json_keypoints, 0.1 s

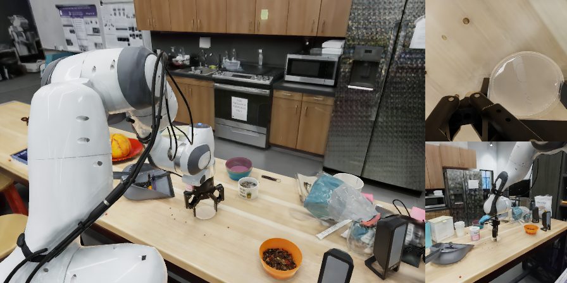R 534 91 10, -1 -1 -100, 70 -71 0, 78. Camera -152 -312 679, 80 42 -43, 45 -89 -3
{"arm": {"points": [535.9, 92.2, 129.9, 499.9, 126.1, 10.2, 568.7, 56.5, 9.7]}}

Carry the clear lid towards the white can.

{"arm": {"points": [543.1, 99.2, 127.7, 523.7, 120.4, 7.7, 563.1, 78.2, 7.7]}}
